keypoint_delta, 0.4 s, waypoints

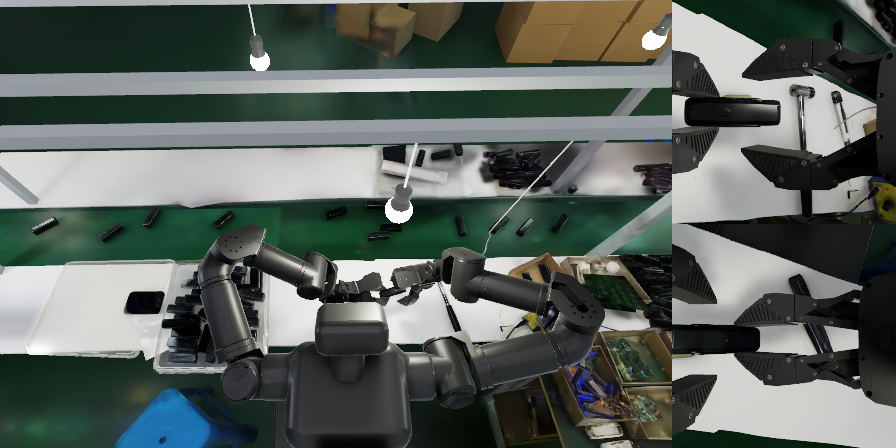R 213 1182 463, -33 94 7, -26 -16 95, 69. L 166 1198 453, 62 73 29, 26 16 -95, 27. Camera 1341, 0 85 52, 100 0 0

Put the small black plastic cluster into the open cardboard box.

R500499500485491552513509449 L500500500497498513503502488
